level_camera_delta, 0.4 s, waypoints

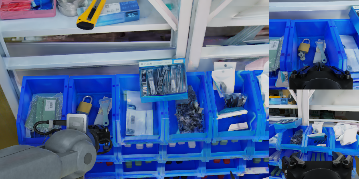R 264 884 405, -16 27 95, 98 -3 17, 89. L -95 942 553, 9 72 68, 100 -7 -6, 4. Camera 968, 0 81 58, 100 0 0

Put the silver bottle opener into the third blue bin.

L499496502500500500515
